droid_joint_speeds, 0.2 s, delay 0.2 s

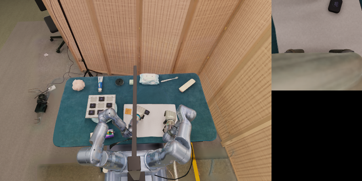R joints 63 -89 -15 -118 -5 100 -12, 337 -251 83, 12 46 -88, 97 -25 0, 55, tips -21 88 126, -35 132 145, -32 80 87, -47 77 77, -62 78 66. L joints -94 -109 -8 -88 -4 72 52, 378 -59 69, -6 -16 -99, 89 -45 2, 40, tips 0 89 122, 17 126 143, 24 77 98, 36 78 78, 52 78 69. Camera -129 -8 1287, 53 -1 -85, -3 -100 -1

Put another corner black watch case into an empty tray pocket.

[0.00, 0.00, 0.00, 0.00, 0.00, 0.00, 0.00, 0.41, 0.000, 0.000, 0.000, 0.000, 0.000, 0.000, 0.000, 0.000, 0.000, 0.000, 0.000, 0.000, 0.000, 0.000, 0.000, 0.21, 0.40, 0.11, -0.39, 0.09, 0.03, -0.10, 0.77, 0.000, 0.000, 0.000, 0.000, 0.000, 0.000, 0.000, 0.000, 0.000, 0.000, 0.000, 0.000, 0.000, 0.000, 0.000]
